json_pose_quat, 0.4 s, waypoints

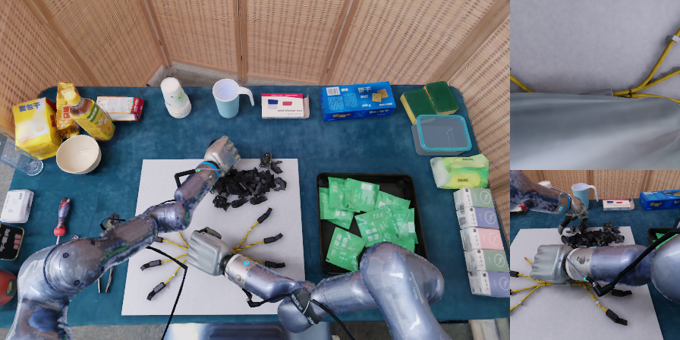R 317 84 27, 1 1 -100, 18 98 1, 11, tips -21 94 111, -38 110 135, -48 81 99, -53 75 77, -67 75 62. L 556 92 27, 10 35 -93, 71 -68 -18, 83, tips 1 72 138, 14 143 149, 21 86 90, 34 80 75, 51 84 68. Camera 222 -29 840, 37 1 -93, 1 -100 0
{"right": {"position": [0.317, 0.084, 0.027], "rotation": [0.004, 0.090, 0.996, 0.004], "gripper": 0.011, "thumb": [-0.021, 0.094, 0.111], "index": [-0.038, 0.110, 0.135], "middle": [-0.048, 0.081, 0.099], "ring": [-0.053, 0.075, 0.077], "little": [-0.067, 0.075, 0.062]}, "left": {"position": [0.556, 0.092, 0.027], "rotation": [0.145, -0.909, -0.374, -0.116], "gripper": 0.083, "thumb": [0.001, 0.072, 0.138], "index": [0.014, 0.143, 0.149], "middle": [0.021, 0.086, 0.090], "ring": [0.034, 0.080, 0.075], "little": [0.051, 0.084, 0.068]}}

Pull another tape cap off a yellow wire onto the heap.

{"right": {"position": [0.316, 0.083, 0.025], "rotation": [0.001, 0.090, 0.996, 0.001], "gripper": 0.009, "thumb": [-0.021, 0.093, 0.111]}, "left": {"position": [0.562, 0.094, 0.039], "rotation": [0.146, -0.909, -0.374, -0.117], "gripper": 0.090}}
